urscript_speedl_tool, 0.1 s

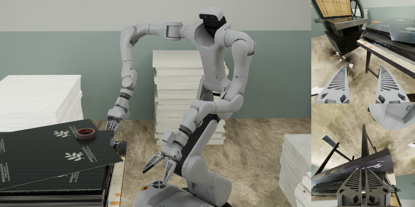R -267 851 1782, -34 73 -60, 87 0 -49, 11. L -7 842 1353, -56 63 -55, -70 -1 71, 119. Base. Camera 880, 0 34 94, 100 0 0

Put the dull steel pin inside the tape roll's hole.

speedl(in_tool([-0.006, 0.001, 0.014, 0.00, 0.00, 0.00]), a=5) # right
rq_move(232) # right
speedl(in_tool([0.000, 0.000, 0.000, 0.00, 0.00, 0.00]), a=5) # left
rq_move(3) # left
set_base([0.000, 0.000, 0.00])
